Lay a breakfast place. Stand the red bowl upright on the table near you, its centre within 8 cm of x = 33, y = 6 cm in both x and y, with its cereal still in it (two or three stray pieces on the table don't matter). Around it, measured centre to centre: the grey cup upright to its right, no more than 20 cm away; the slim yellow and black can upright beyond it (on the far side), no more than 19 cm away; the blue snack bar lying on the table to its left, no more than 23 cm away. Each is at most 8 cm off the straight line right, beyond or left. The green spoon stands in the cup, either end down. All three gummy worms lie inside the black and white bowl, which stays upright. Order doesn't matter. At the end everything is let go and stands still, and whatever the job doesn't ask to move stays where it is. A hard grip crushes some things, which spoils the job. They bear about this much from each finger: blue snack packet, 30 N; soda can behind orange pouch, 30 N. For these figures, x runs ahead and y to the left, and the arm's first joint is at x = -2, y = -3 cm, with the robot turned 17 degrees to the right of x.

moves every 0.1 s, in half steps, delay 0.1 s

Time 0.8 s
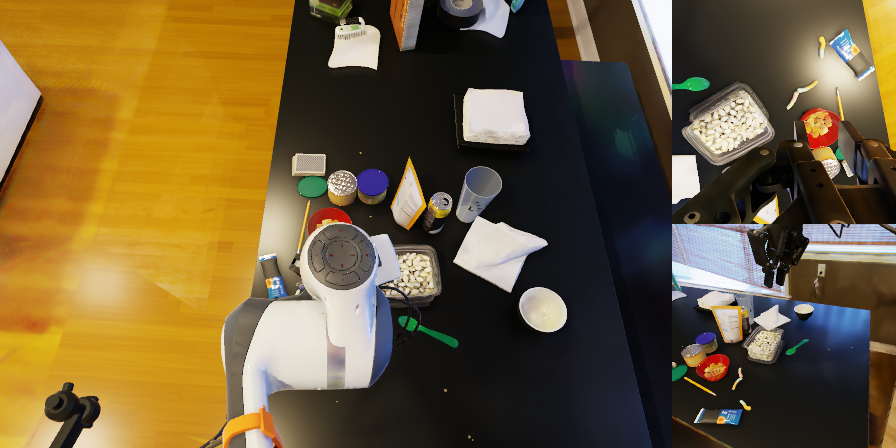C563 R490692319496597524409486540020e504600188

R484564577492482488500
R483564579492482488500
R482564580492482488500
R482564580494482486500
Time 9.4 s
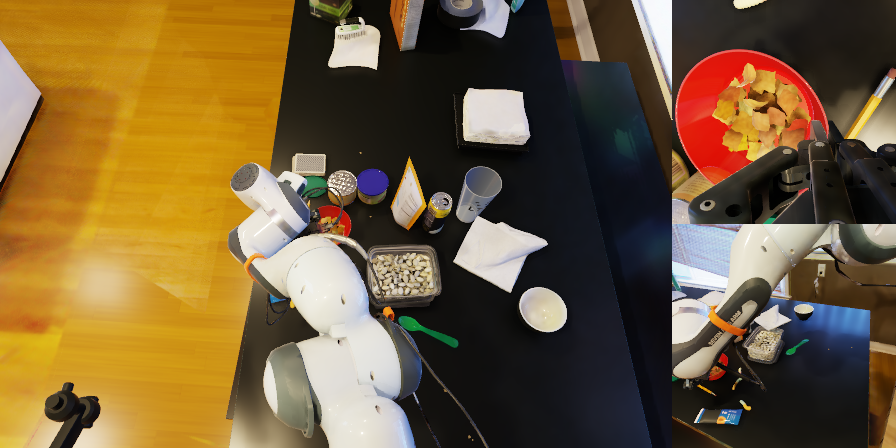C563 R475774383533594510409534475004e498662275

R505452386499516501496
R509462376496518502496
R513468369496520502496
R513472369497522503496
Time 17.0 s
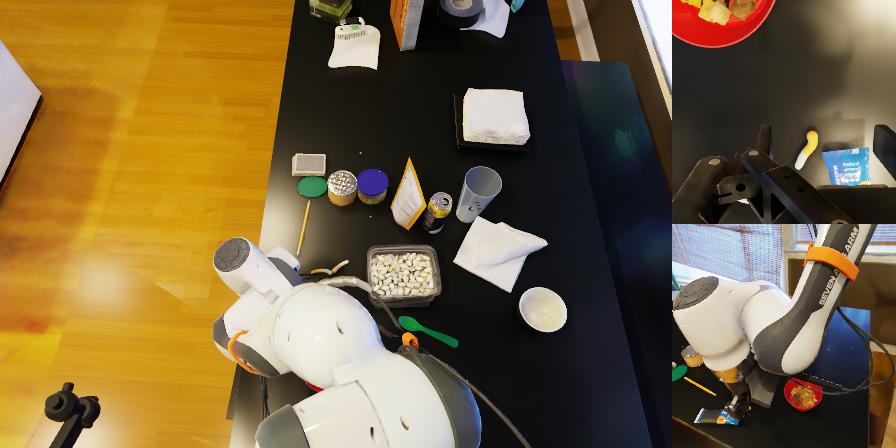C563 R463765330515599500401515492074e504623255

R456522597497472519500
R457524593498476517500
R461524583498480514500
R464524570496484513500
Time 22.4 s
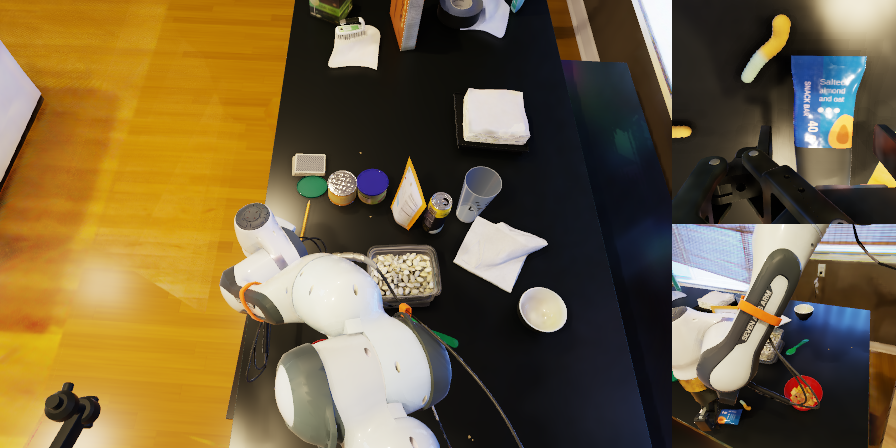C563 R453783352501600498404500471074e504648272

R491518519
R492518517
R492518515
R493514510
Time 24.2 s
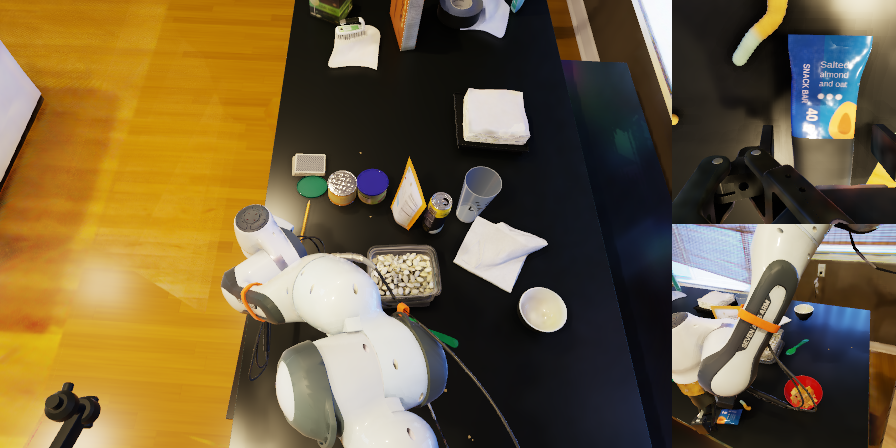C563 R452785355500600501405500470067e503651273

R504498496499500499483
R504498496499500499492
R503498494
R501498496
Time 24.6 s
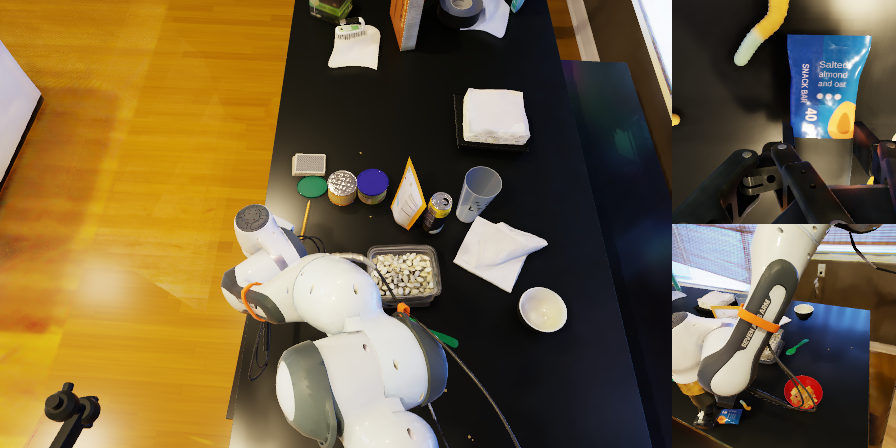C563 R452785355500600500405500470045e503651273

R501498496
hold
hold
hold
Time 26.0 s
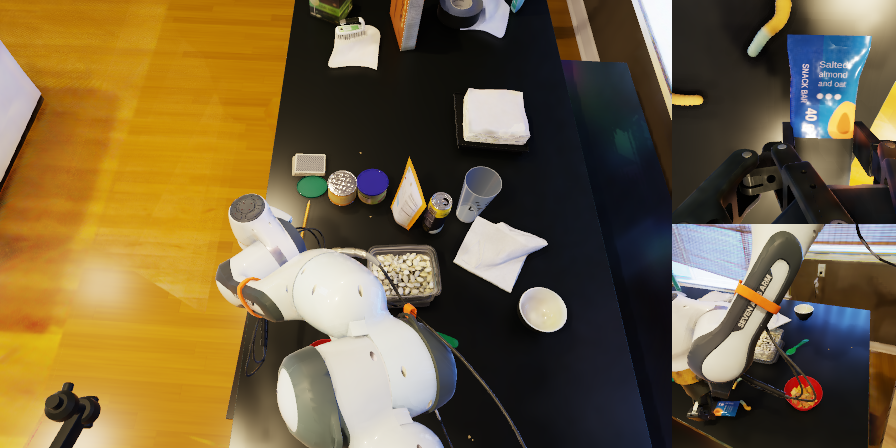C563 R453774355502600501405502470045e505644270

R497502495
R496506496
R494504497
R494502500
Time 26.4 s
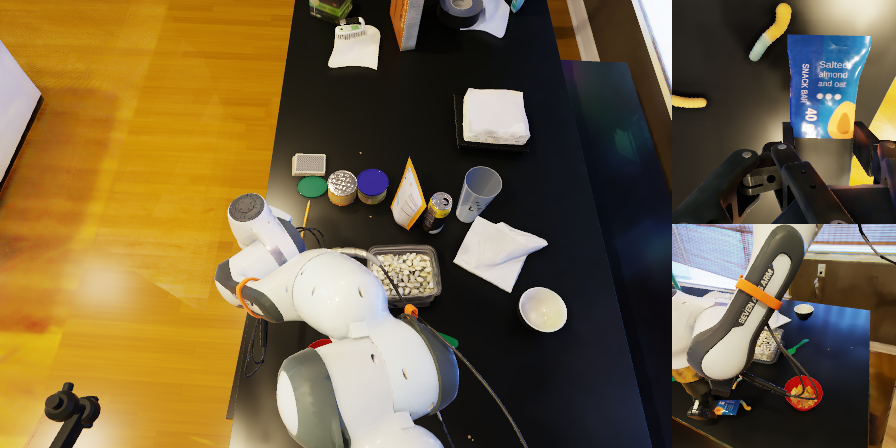C563 R453774354502600500405502470045e505643270

R496502502
R497502503
R499502504
R499502504
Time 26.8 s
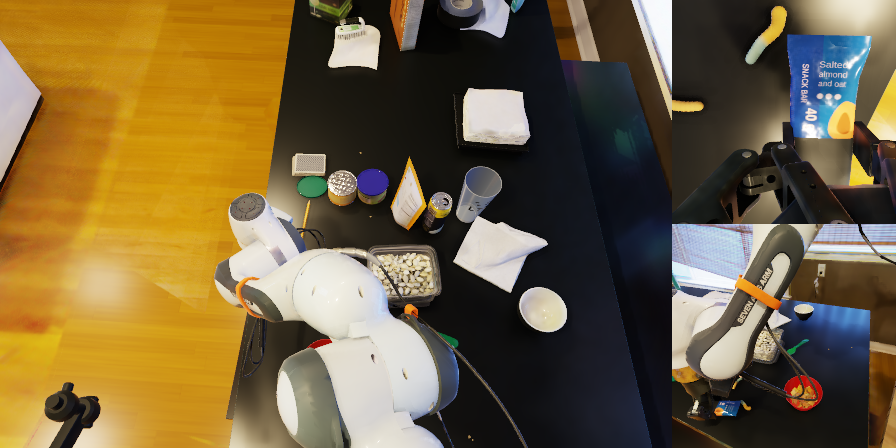C563 R452774354501600500404501471045e505643270

R499502504
R499502504
R498502487501502501500
R498500469
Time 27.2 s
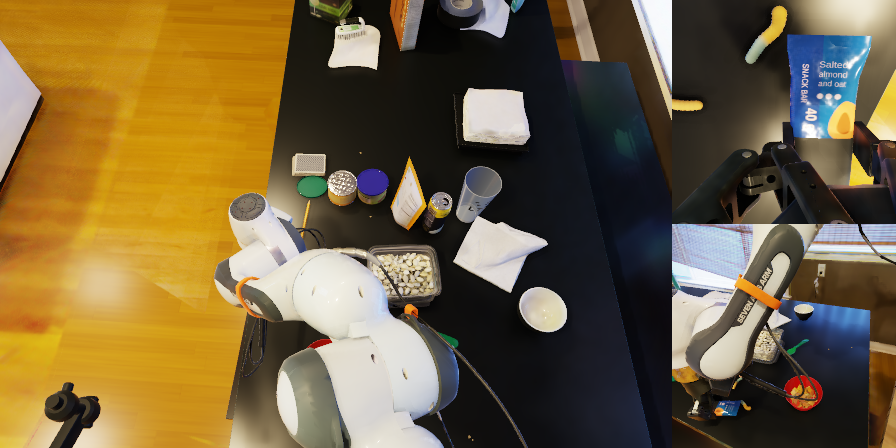C563 R452774353501600500405500470045e505643269

R498500442501506501500
R501496421501510501500
R505490408501514499500
R509484400501518499500
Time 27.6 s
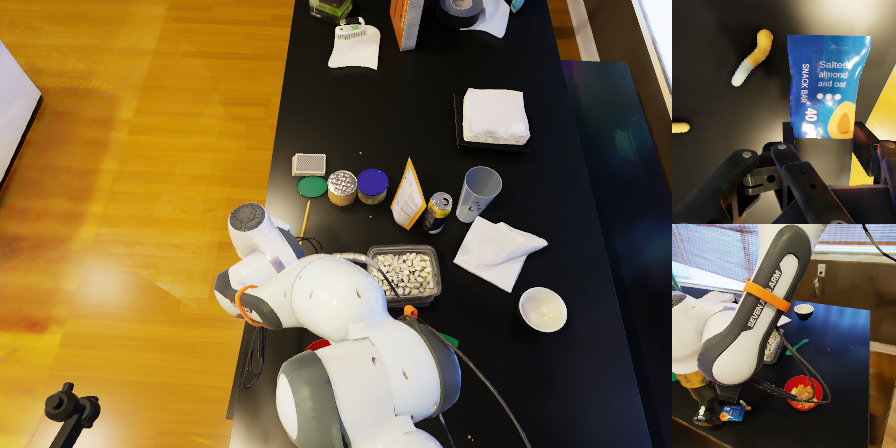C563 R451776346499600499404499472045e505639268

R511482397503520497500
R513482396504520498500
R513482396504520498500
R514484397503520497500
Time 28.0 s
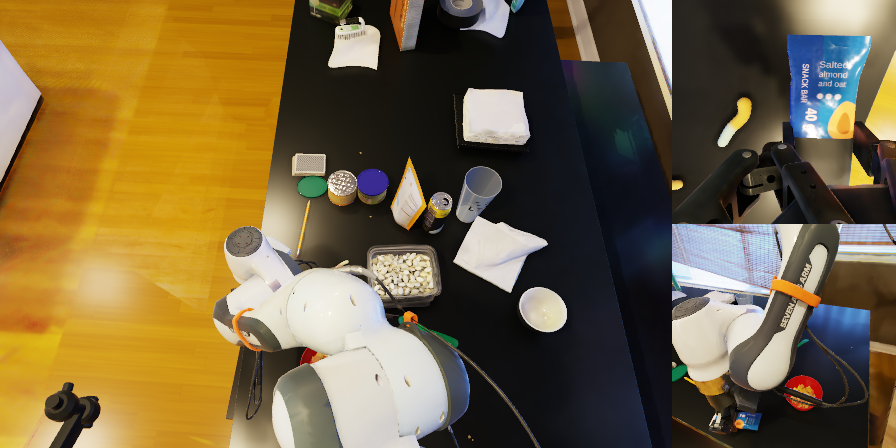C563 R450775334499600498403498478045e505633264

R513486399504520496500
R510486402504522496500
R507488402505520497500
R507490402505520497500
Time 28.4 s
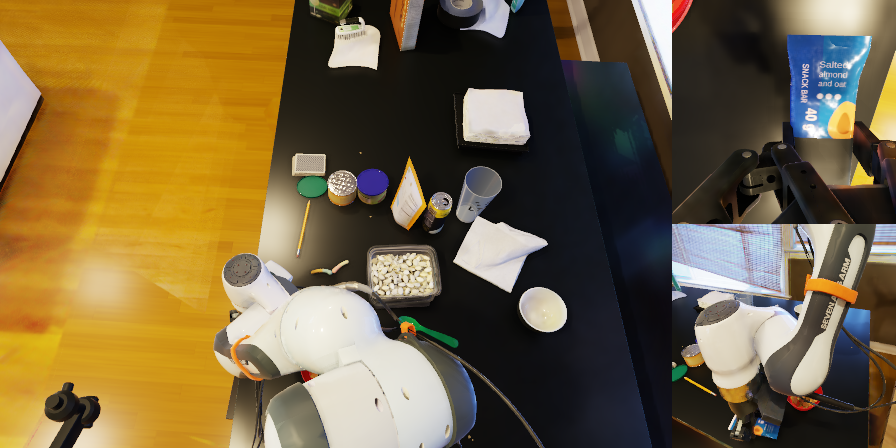C563 R451775318499600498401499487045e504626258

R508492405505518497500
R508496410505518497500
R507492439505512497500
R506496449505510497500
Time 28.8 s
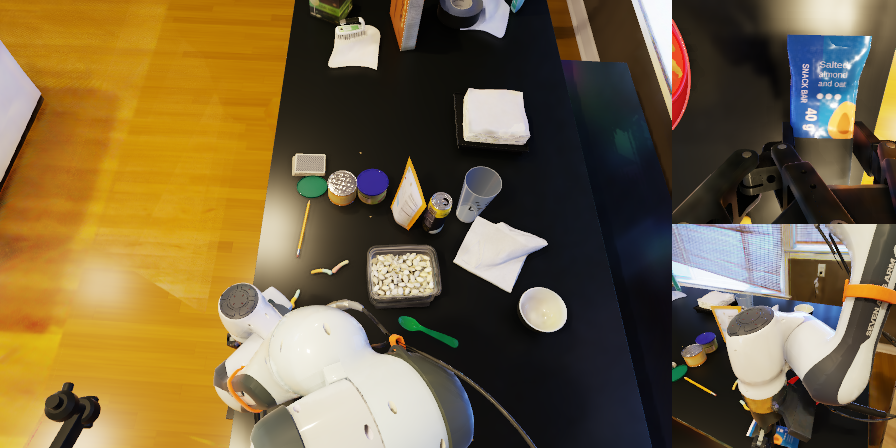C563 R451777304499600498400499494045e501622254

R506500457505510497500
R507500468507508498500
R504506471506506500500
R503508476506506500500
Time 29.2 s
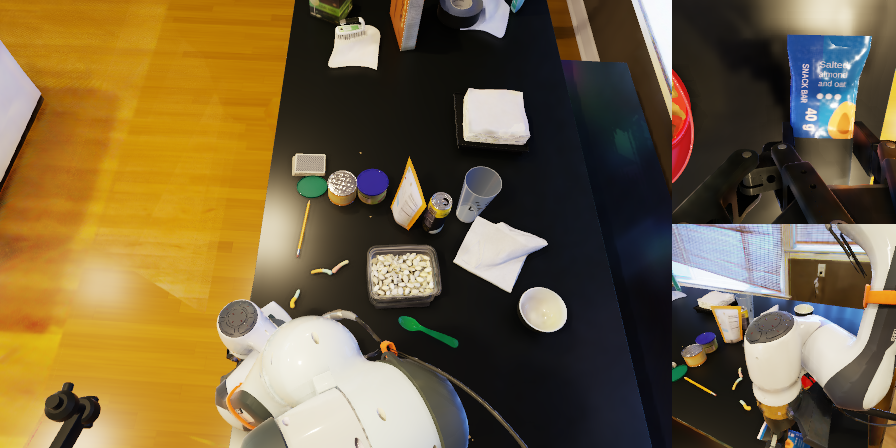C563 R451778299499600498400499497045e499621252

R502506483504504498500
R499510489505504497500
R497512495504502498500
R497514497
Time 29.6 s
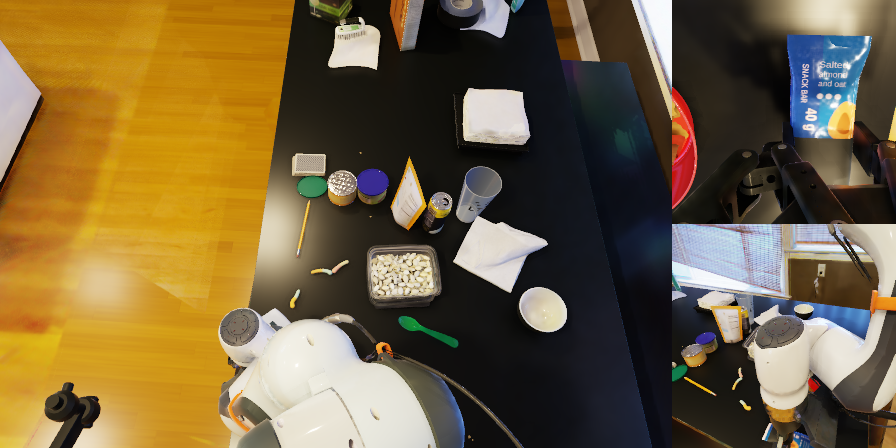C563 R452780297500600498400500498045e498621252

R496518499
R497522500
R494520500
R494518500
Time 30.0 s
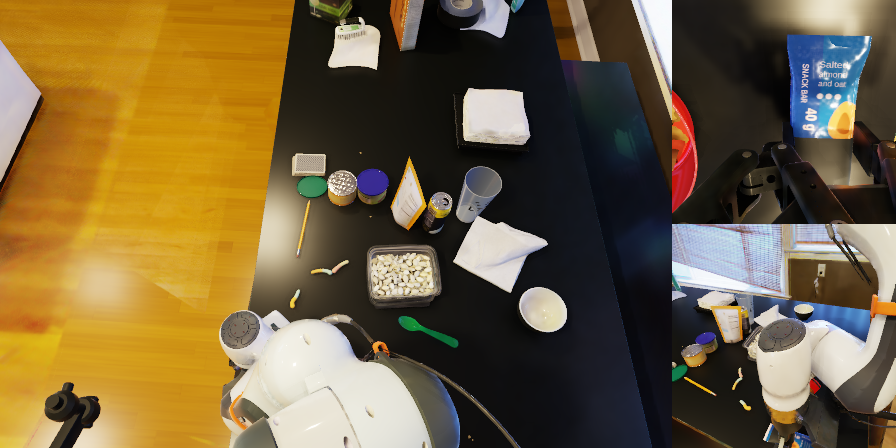C563 R453781296500600498400500498045e498622252

R492518503
R492514503
R490512505
R490510505
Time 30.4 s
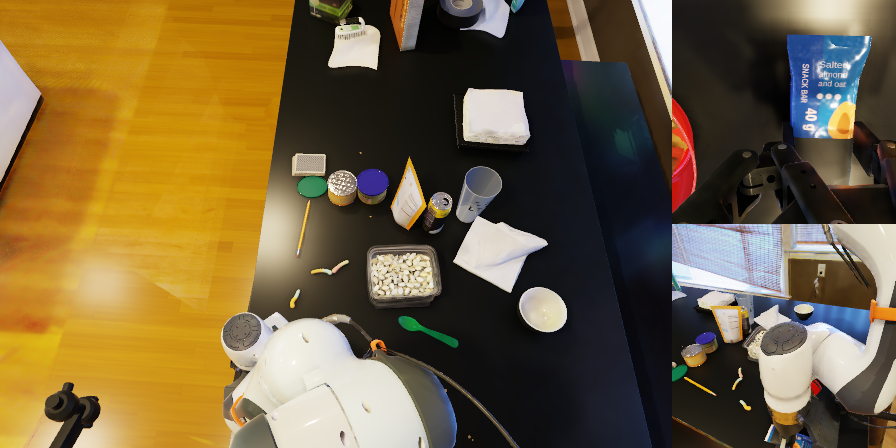C563 R453783296500600498400500498045e497623253

R490508508
R490506508
R490506508
R492506506
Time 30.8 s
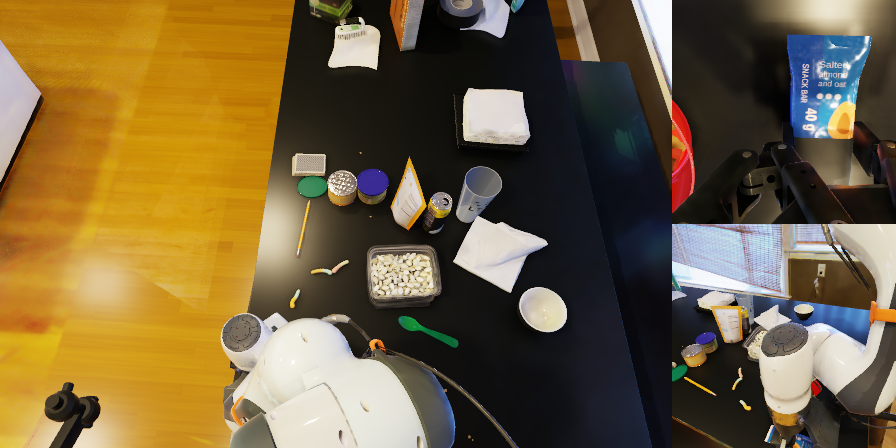C563 R452783296500600499400500498045e497623254

R493506505
R497504503
hold
hold
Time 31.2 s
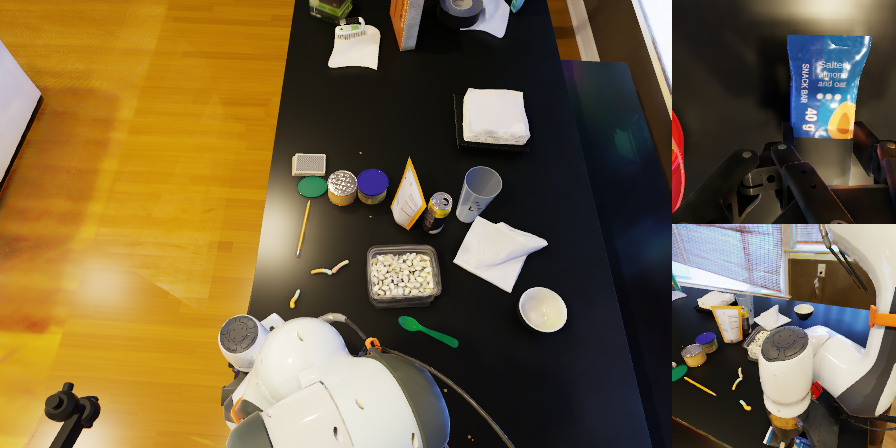C563 R452784297500600500400500499045e496624254

hold
hold
hold
R501498499500500500519
R501498499500500500519
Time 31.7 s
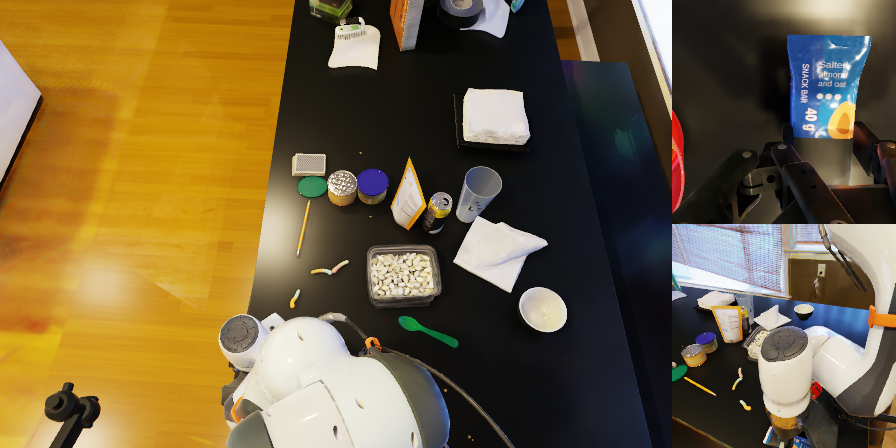C563 R452784297500600500400500499046e496624254

R501498499500500500517
R501498499500500500508
hold
hold
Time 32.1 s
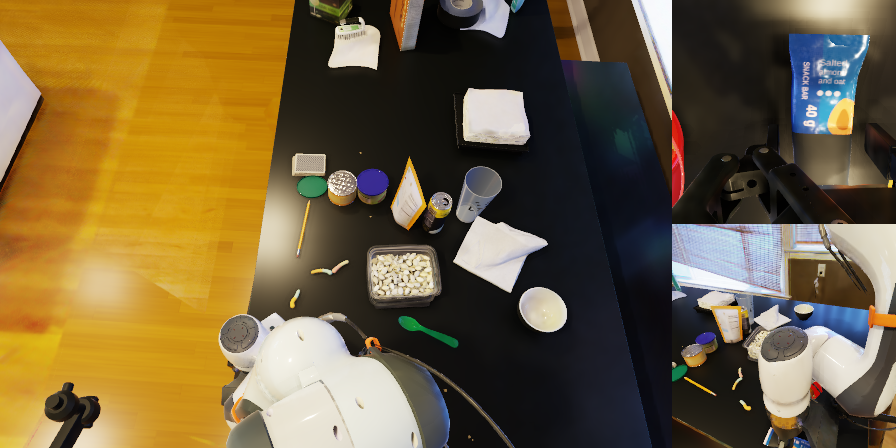C563 R452784297500600500400500499064e496624254

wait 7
R501490499
R501480499
R506464514500502500500
R511450526500504500500
R522448547499510499468
R530454562497514497468
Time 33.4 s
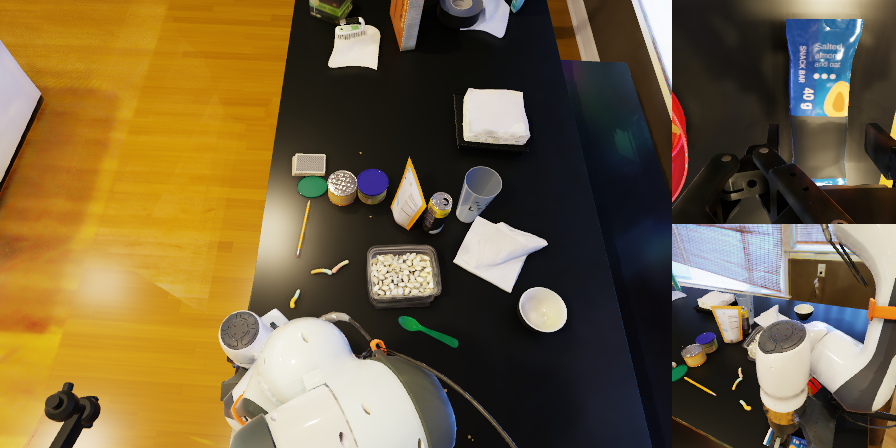C563 R452780300499600502400499501063e497622253

R532462575497516497470
R529472582496518499480
R527478584493520499490
R523484585493522499500
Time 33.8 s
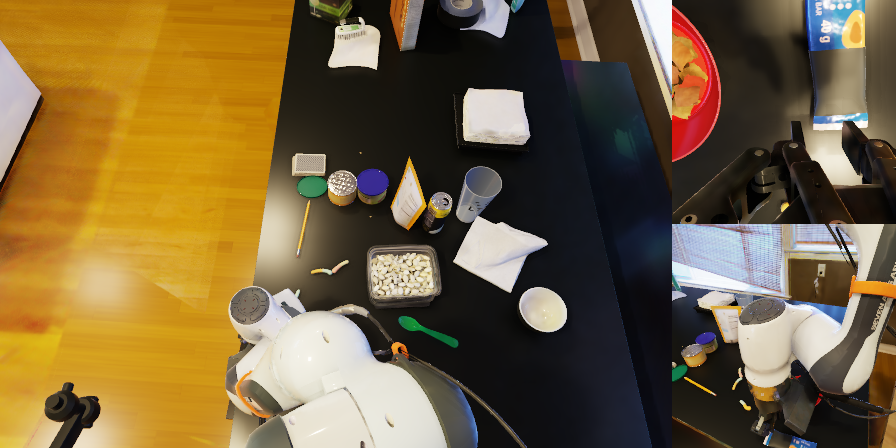C563 R458774311500600503401500511032e501620252

R520488585493522502500
R517494585493522502500
R509504559492514503500
R509508556490512502500
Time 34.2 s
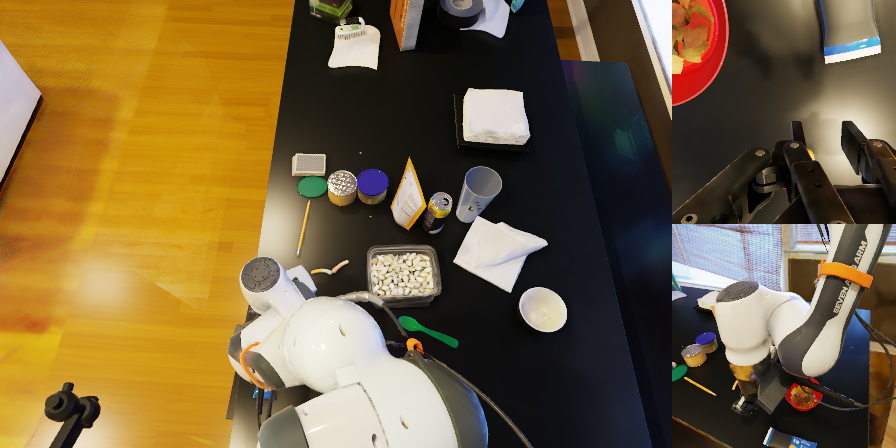C563 R463770326501600504403500524032e504621254

R507510552490512502500
R507508552492512503500
R502510540493508502500
R502510534493506502500
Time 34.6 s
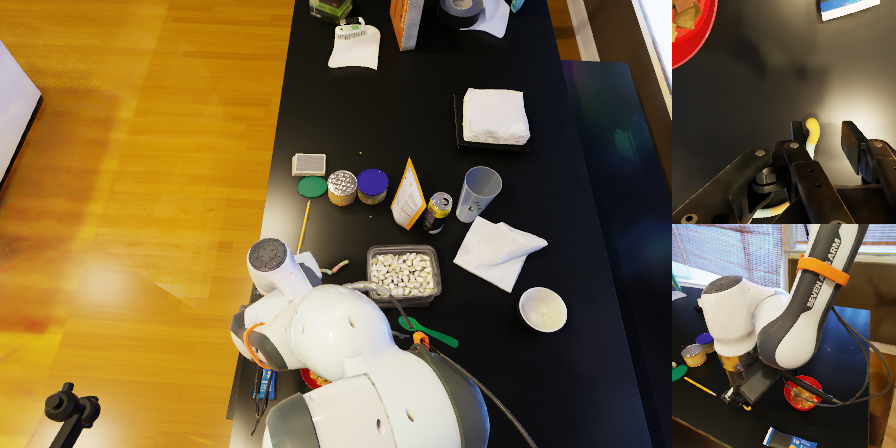C563 R465769333501600504405500530032e505624256

R502512528492504500500
R503510527492504500500
R504510525493504502500
R503510524493504502500
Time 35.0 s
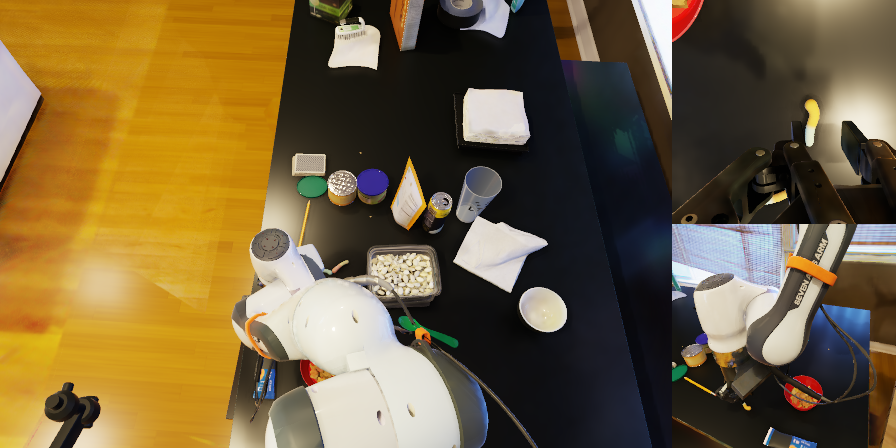C563 R466769336501600504405500532032e505625257

R503510521492502503500
R503512521492502503500
R501510520492502503500
R499512513493500502500
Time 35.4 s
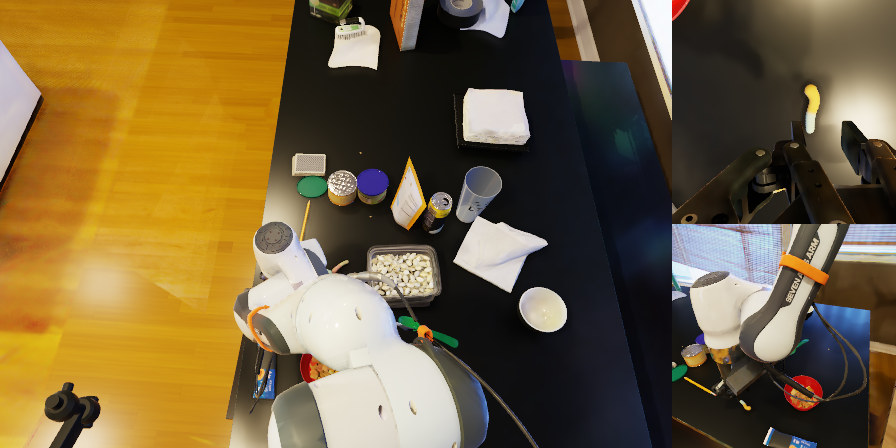C563 R467768339501600504406500534032e506626258

R497512506492500500500
R496514502492498500500
R496512502492498500500
R494512500493498502500
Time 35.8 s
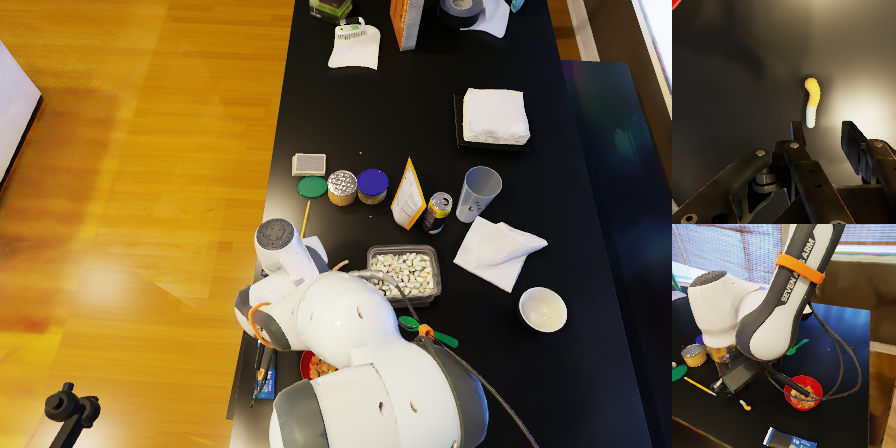C563 R467768341501600503406500535032e506627259

R494512500493498502500
R494510500493498502500
R494508500
R494504500
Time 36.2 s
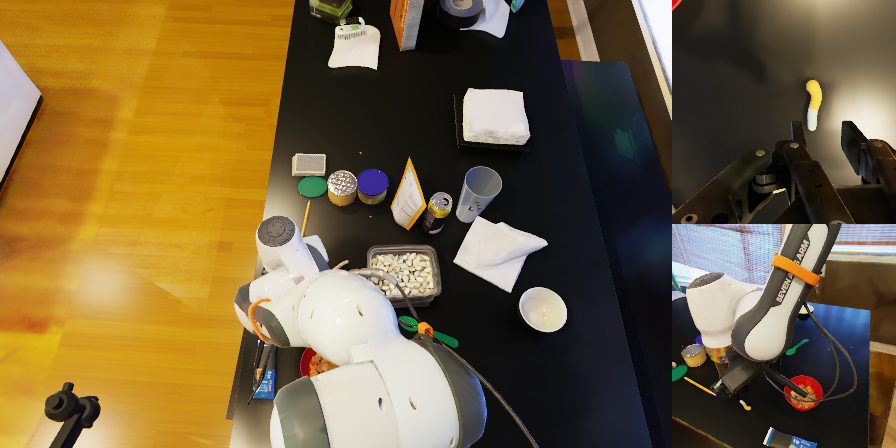C563 R467770341501600500406500534032e506628260

R494502500
R496498499
R497498497
hold
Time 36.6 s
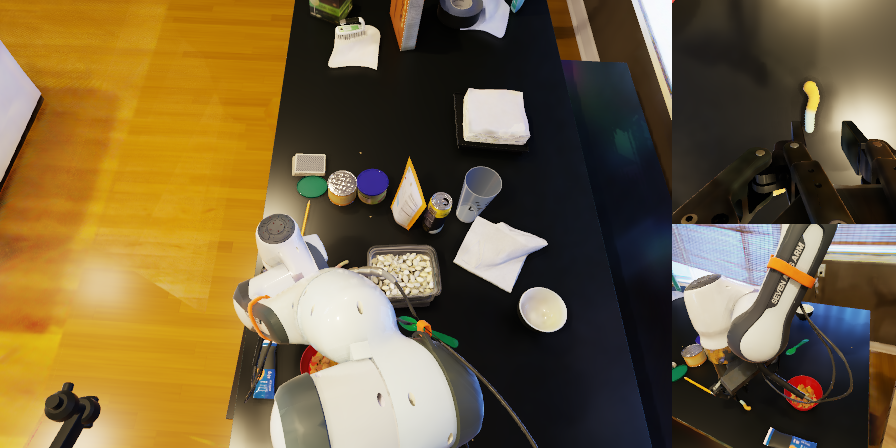C563 R467770341500600500406500534032e506629260

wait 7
R501516499
R501534499
R501550499
R500560500
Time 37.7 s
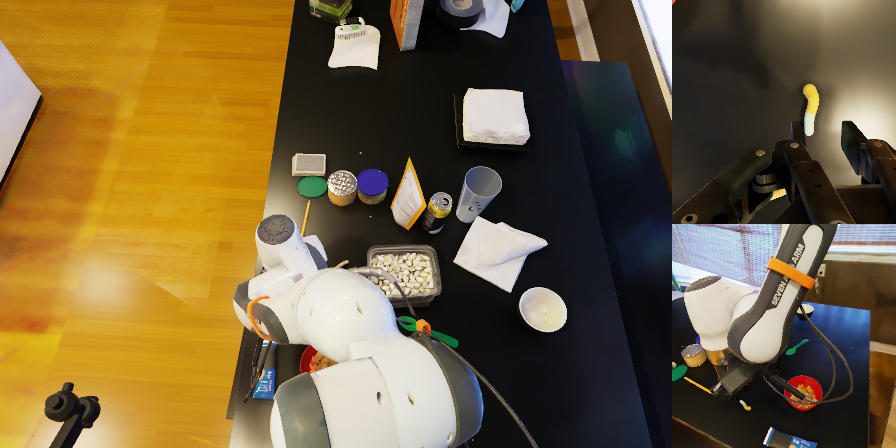C563 R466771340500600499406501534032e506629261

R500558508
R499550516
R498542520506500500500
R498534523508500500500
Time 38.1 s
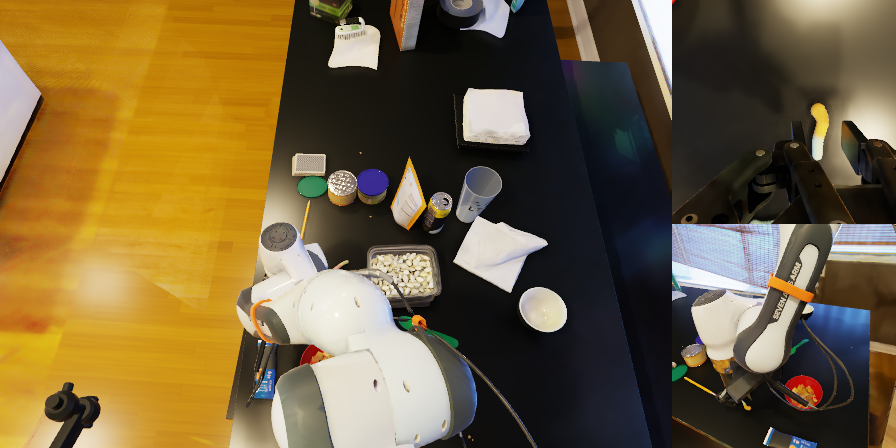C563 R467779338500600497406501534032e505633264

R500530521508500500500
R501528520507500498500
R501528520507500498500
R501528520507500498500
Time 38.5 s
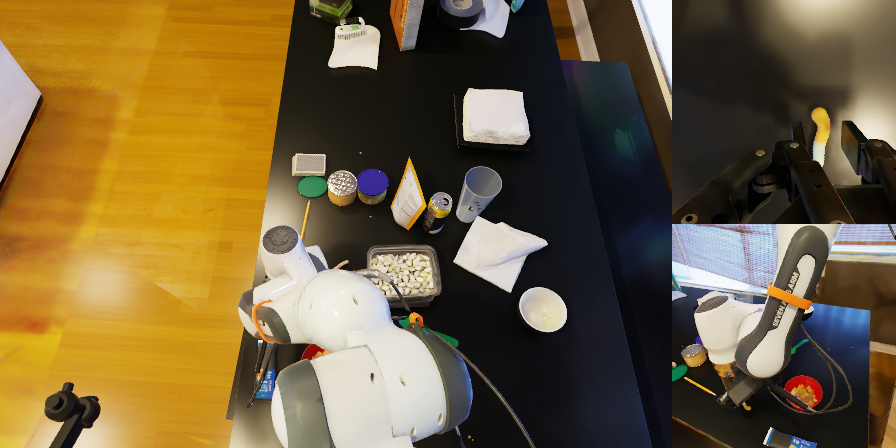C563 R466781338499600497406500534032e505635265

R501524520507500498500
R501520520507500498500
R501514520507498498500
R501512520508498497500
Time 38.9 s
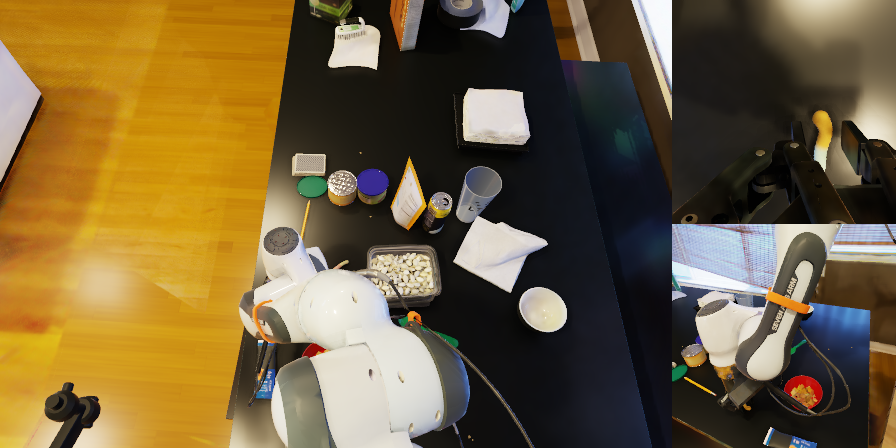C563 R466783338499600497406500534032e505636266

R501510517508498497500
R501510517507500498500
R499510513506502500468
R500508508504502498468
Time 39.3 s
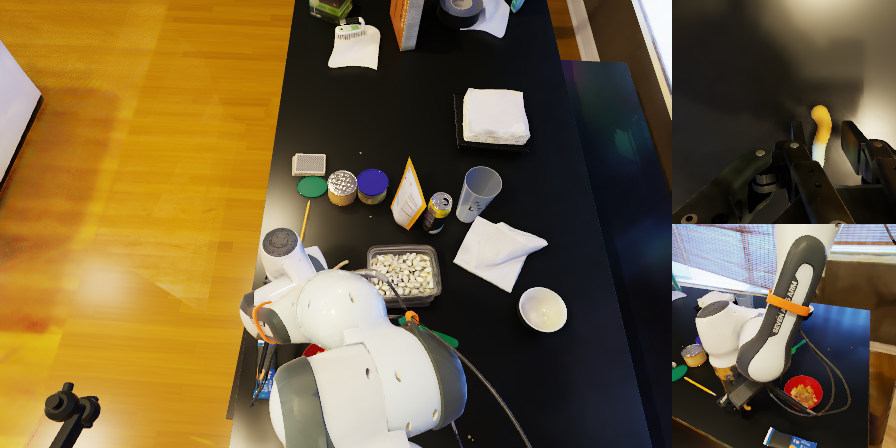C563 R466784340500600499406500533029e504637266

R500504506501502499470
R500502503501500499480
R499500501500500500486
R500500500500500500487
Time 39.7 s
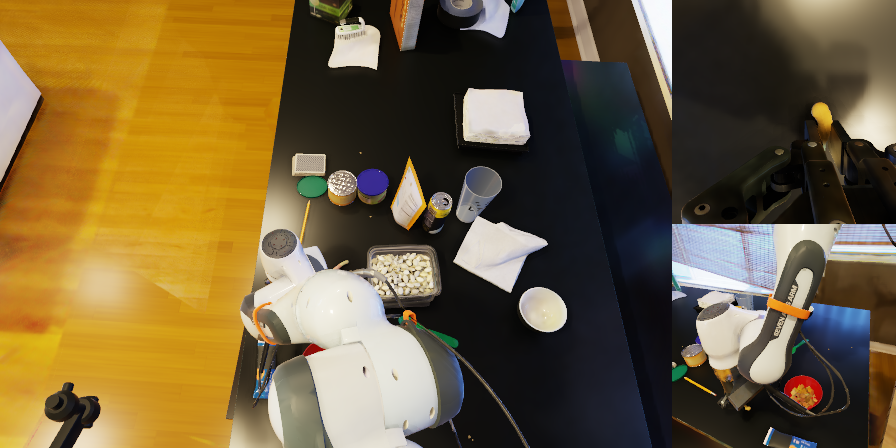C563 R466785341500600500406500534012e504637266

R501500499500500500488
R501500499500500500488
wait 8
R501486499
R501474499
R510450492
R519424488
R531404477
R542394462
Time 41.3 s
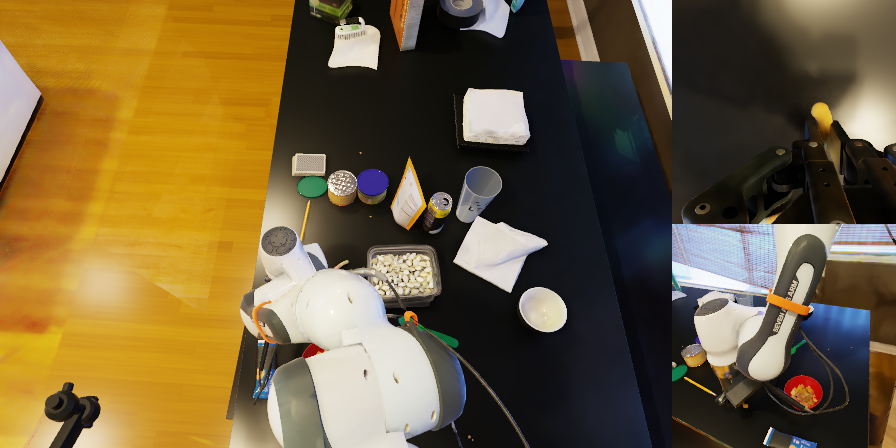C563 R467781343500600502406500534011e504635265

R555398450494500500490
R562404446493498502490
R574420445492496503490
R582432447492496503490
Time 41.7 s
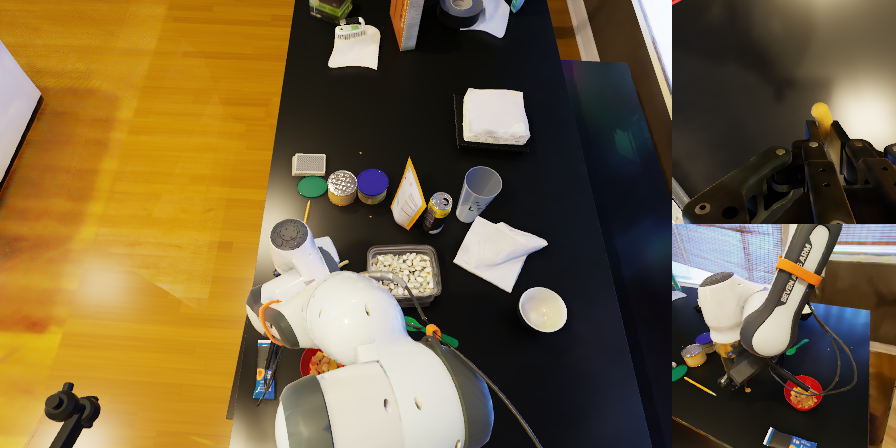C563 R476768341501600504407500536011e509625258

R587446451493496502490
R588456456493496502490
R587462457493496502490
R586466461493496502490
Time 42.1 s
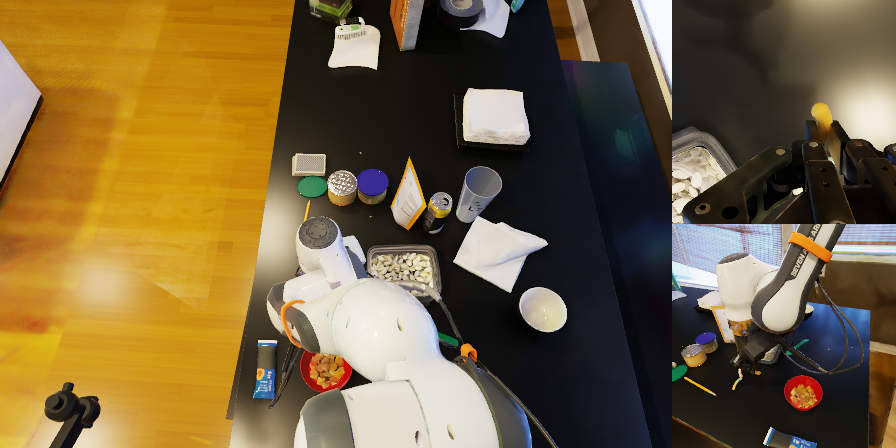C563 R490763338502600503407500536011e514620253

R586470464495496503490
R586474467495496503490
R586476470495496503490
R588478471496496504490
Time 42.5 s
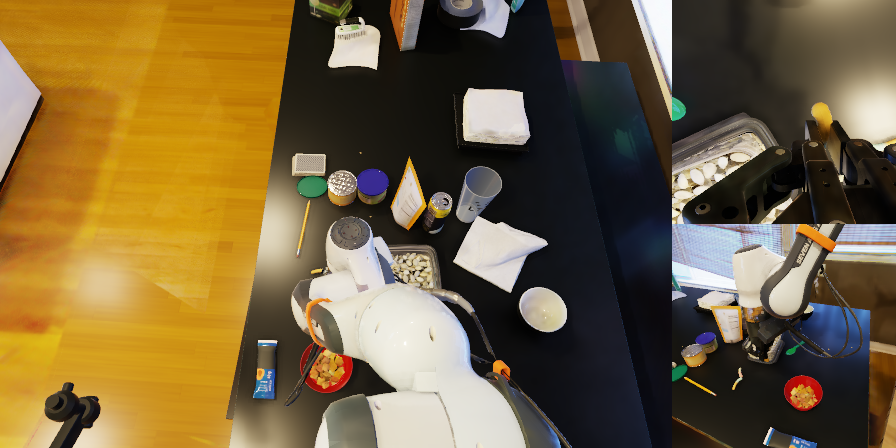C563 R503761337502600502407501536011e518618250

R588480474496496504490
R588482474496496504490
R588482477497496503490
R588482477497496503490
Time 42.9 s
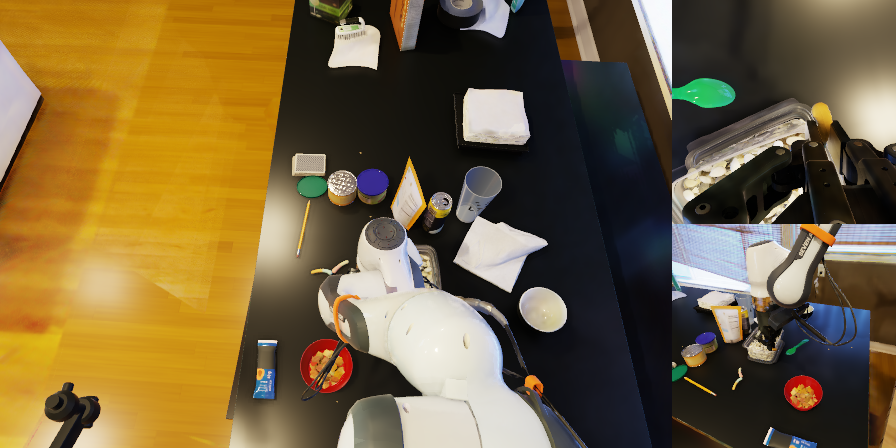C563 R517761336501600501407501536011e523617248

R585482477497496503490
R585482477497496503490
R585482480497496503490
R584482481497496503490
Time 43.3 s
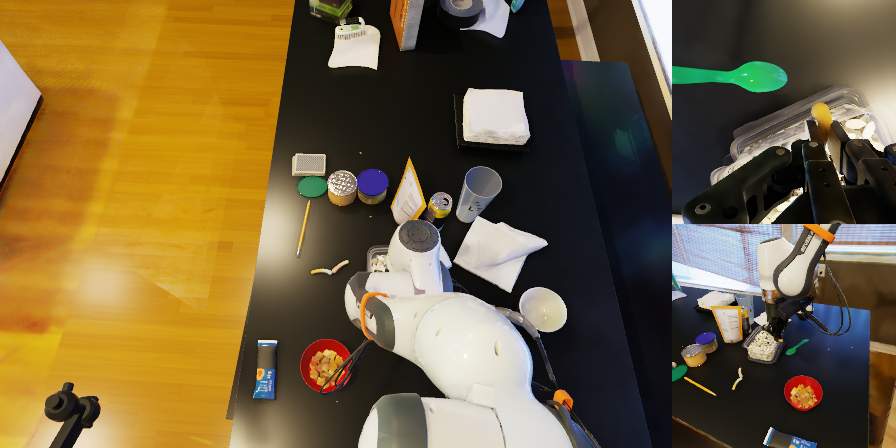C563 R533761334502600501407501536011e528617247

R584482484497496503490
R584482487497494506490
R584484490497494506490
R586486491497496506490
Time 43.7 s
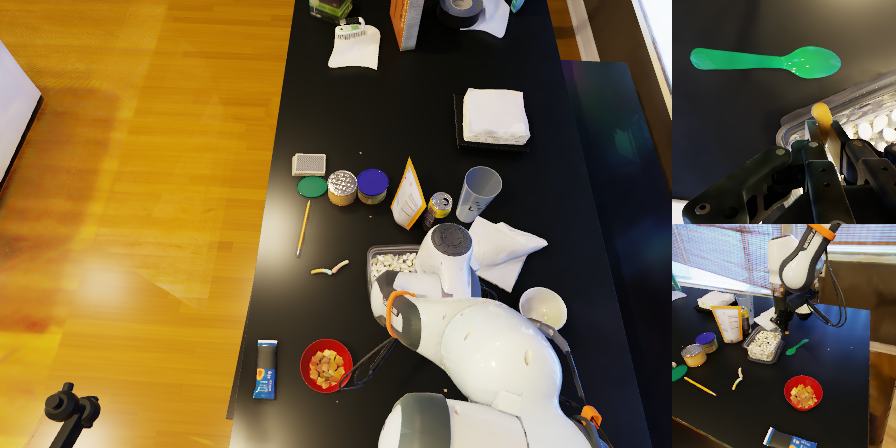C563 R546760333502600502407501536011e532617246

R586488491496496504490
R585492493496496504490
R582494496495496506490
R583498497496496507490
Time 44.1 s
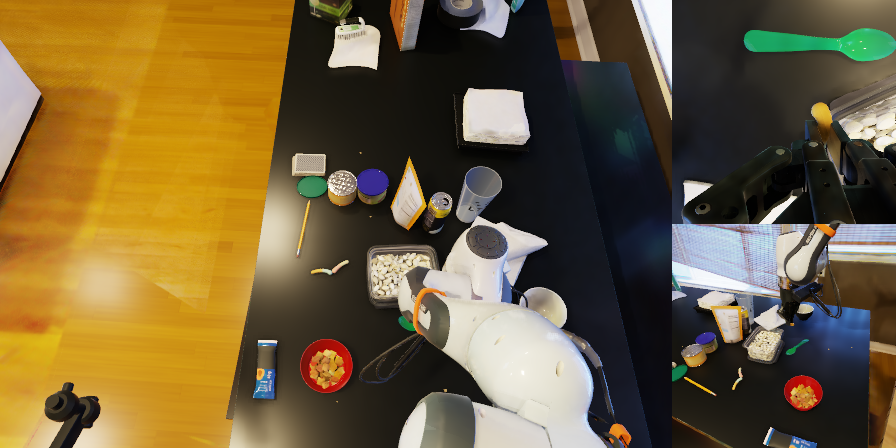C563 R560759332503600502407502536011e536617244

R584498500496496507490
R585500498496496507490
R584500500496496507490
R584498500496496507490
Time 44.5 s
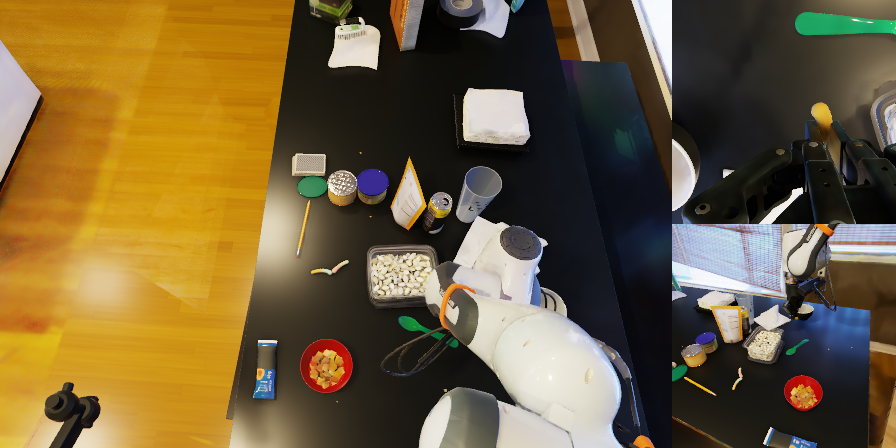C563 R576759331503600501407503536011e542620244

R584498503496496507490
R584498503498496509490
R584500503498496509490
R585502504498496509490
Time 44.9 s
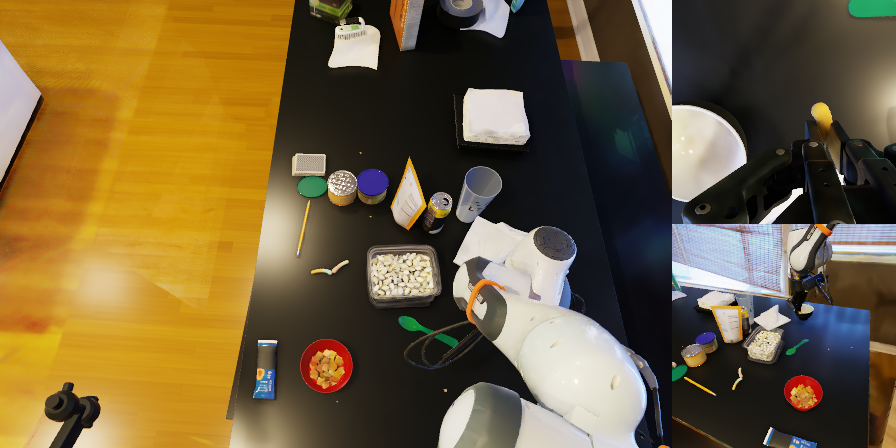C563 R589758330503600501407503536011e546622245

R585506504498496509490
R585510504499496507490
R584514505499496507490
R584518505499496510490
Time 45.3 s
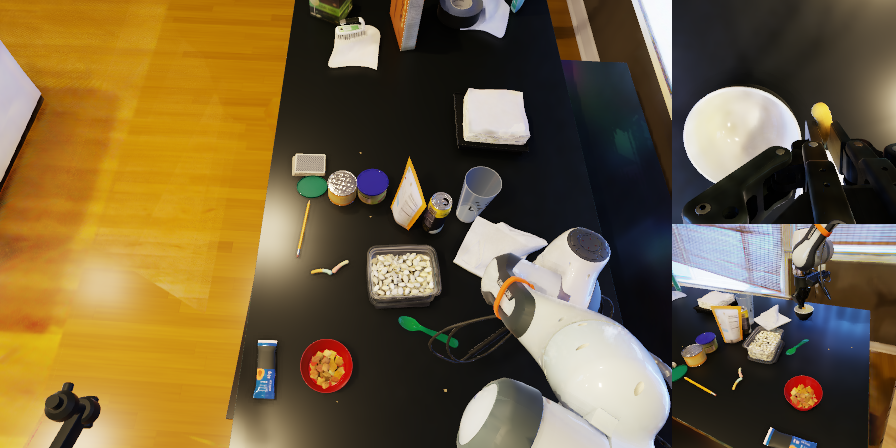C563 R605759329504600500407504536011e552627245

R581526506499496510490
R580534507499496510490
R566552508500496508490
R547560510500496508490
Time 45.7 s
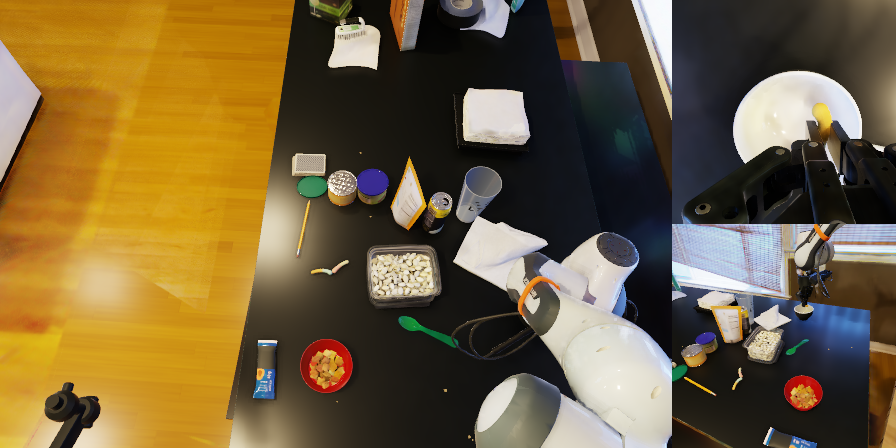C563 R616763328504600500407503536011e557632247

R528554511500496508490
R514550515500496508490
R505542515502496507490
R502534513502496507490
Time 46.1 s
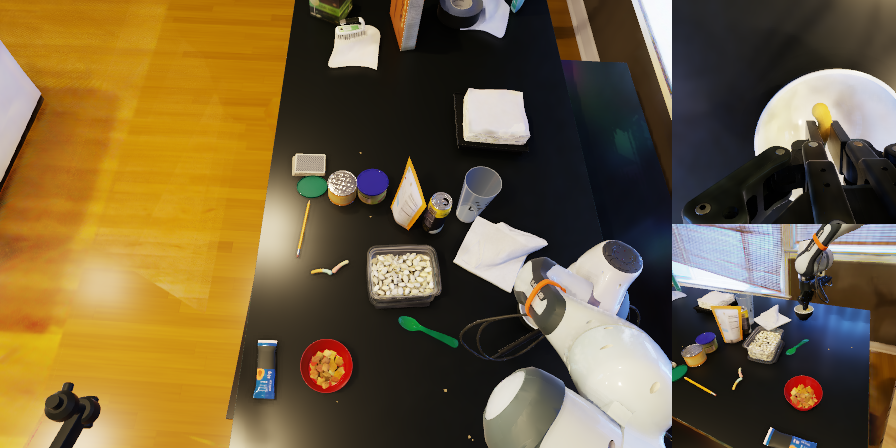C563 R621772328502600499407503535011e562640249

R501528511503496505490
R501522511503496505490
R501520511504496504490
R501518511504496504490
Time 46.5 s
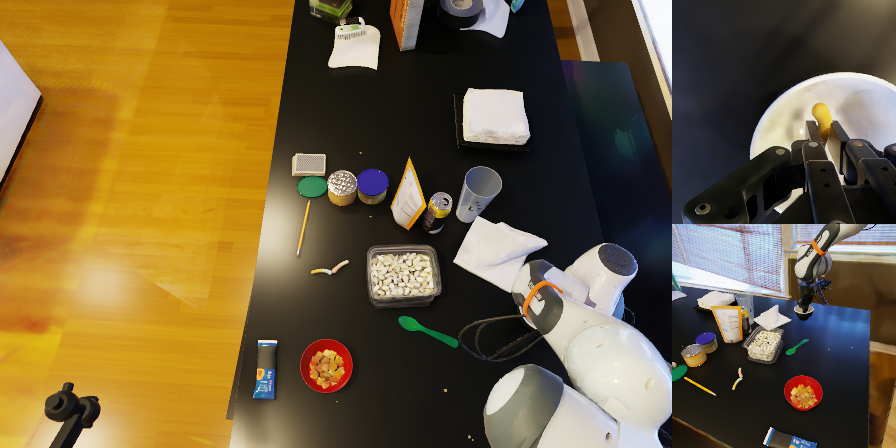C563 R621776328502600498406502535011e563643251

R502514510504496504490
R502514510504496504490
R502514510504496504490
R502510510503496503490
